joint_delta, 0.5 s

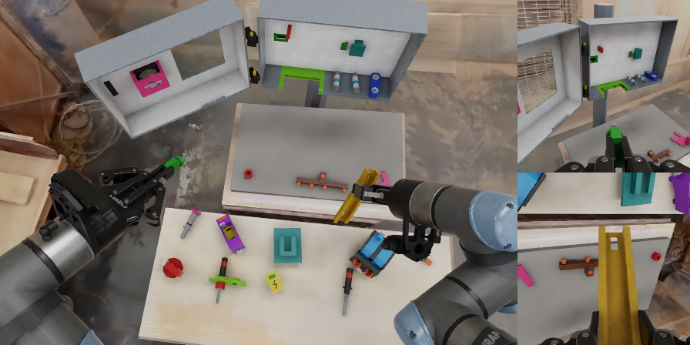R joints -54 -97 -134 -5 95 218, 494 -108 1026, 40 40 -83, -8 91 40, 37. L joints -43 -57 -146 -50 25 67, 453 266 1203, 75 -52 -41, -55 -83 6, 9. Camera 247 80 1769, 35 5 -94, 5 -100 -3

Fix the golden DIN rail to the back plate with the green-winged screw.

R499247633999452857463 L534521532369494617491
